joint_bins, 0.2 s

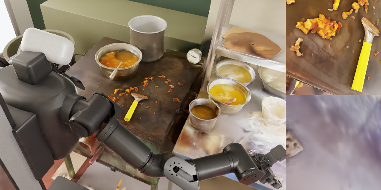R joints -5 -57 -33 -51 -45 44 1, 336 -893 -12, 46 -55 -70, -76 -65 0, 49. L joints -12 54 -13 -148 63 73 -5, 334 77 73, 33 -62 -71, -89 -46 0, 92. Camera -446 -608 1006, 67 30 -68, 43 -90 2

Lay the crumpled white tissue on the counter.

130 128 125 124 127 131 126 180 128 128 128 128 128 128 128 255
